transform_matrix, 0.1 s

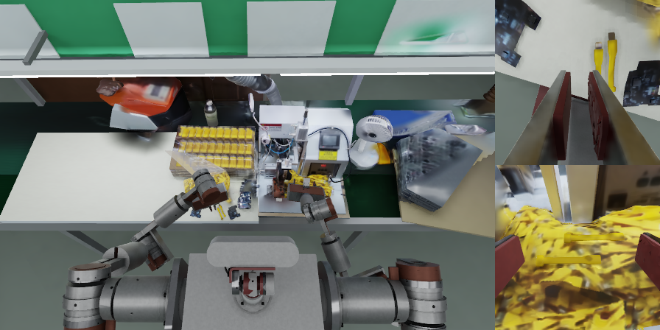R 542 -234 69, 76 -11 -64, -14 -99 0, 83. L 423 177 66, 1 -2 -100, 35 -94 2, 11. Camera -91 -1 1302, 51 2 -86, 1 -100 -2
right matrix: 0.635 -0.140 0.760 0.542 -0.092 -0.990 -0.105 -0.234 0.767 -0.003 -0.642 0.069; gripper: 0.083
left matrix: 0.938 0.348 0.006 0.423 0.348 -0.937 -0.023 0.177 -0.002 0.024 -1.000 0.066; gripper: 0.011

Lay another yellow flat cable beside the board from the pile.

right matrix: 0.641 -0.131 0.756 0.545 -0.089 -0.991 -0.097 -0.234 0.763 -0.005 -0.647 0.062; gripper: 0.084
left matrix: 0.968 0.249 0.009 0.429 0.249 -0.967 -0.051 0.236 -0.004 0.052 -0.999 0.084
